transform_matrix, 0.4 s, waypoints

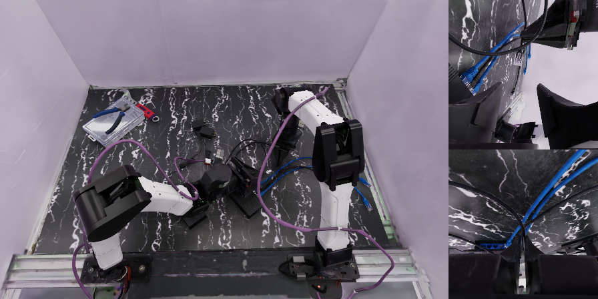R 329 -211 63, -21 -4 -98, -52 -84 15, 4. L 248 -128 90, 58 -73 -36, 22 -29 93, 48. Camera -117 -14 843, 53 -1 -84, -2 -100 0
right matrix: 0.826 -0.523 -0.208 0.329 -0.542 -0.839 -0.044 -0.211 -0.152 0.150 -0.977 0.063; gripper: 0.004
left matrix: 0.787 0.221 0.576 0.248 0.617 -0.288 -0.732 -0.128 0.004 0.932 -0.363 0.090; gripper: 0.048

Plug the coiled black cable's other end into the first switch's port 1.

right matrix: 0.804 -0.507 -0.312 0.314 -0.526 -0.850 0.027 -0.206 -0.279 0.142 -0.950 0.060; gripper: 0.000
left matrix: 0.791 0.221 0.570 0.250 0.611 -0.289 -0.737 -0.131 0.002 0.931 -0.364 0.088
